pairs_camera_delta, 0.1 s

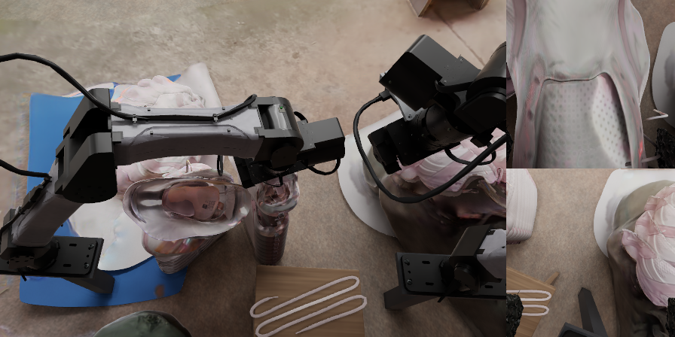R 249 -41 606, 2 13 99, 91 -42 4, 93. L 37 -10 747, -2 7 100, 95 -31 4, 93. Camera 1085, 0 -46 -89

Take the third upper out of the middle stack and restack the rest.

R: position x=+0 y=+0 z=+0 rotation rx=+0.1 ry=+0.0 rz=+0.0 grip=+1 | L: position x=+0 y=+0 z=+0 rotation rx=+0.0 ry=-0.1 rz=+0.1 grip=-5
